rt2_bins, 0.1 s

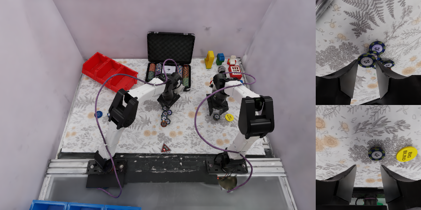R 287 -285 53, 8 -1 -100, 4 -100 1, 50. L 332 -6 49, 15 -15 -98, -68 -73 1, 38. Camera -184 24 935, 51 2 -86, 0 -100 -2

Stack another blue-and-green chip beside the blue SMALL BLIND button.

0 125 145 128 127 125 133 114 126 143 128 129 129 137 179
